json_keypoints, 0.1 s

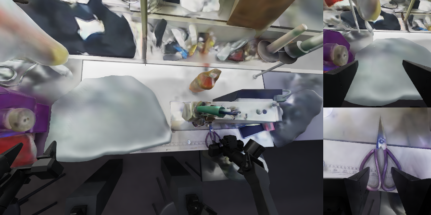R 316 -438 45, 40 6 -92, 11 -99 -2, 41. L 354 289 288, 75 2 -66, 3 -100 1, 86. Camera 401 -28 701, 17 -14 -98, -2 -99 14
{"right": {"points": [268.5, -445.2, 155.3, 312.7, -407.1, 46.1, 319.3, -468.0, 44.7]}, "left": {"points": [263.4, 287.4, 367.0, 355.4, 236.5, 288.6, 352.4, 342.1, 287.7]}}

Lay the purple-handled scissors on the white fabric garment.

{"right": {"points": [269.7, -444.7, 154.4, 313.4, -406.8, 44.9, 320.3, -467.6, 43.7]}, "left": {"points": [263.4, 287.6, 366.8, 355.4, 236.8, 288.4, 352.3, 342.3, 287.5]}}
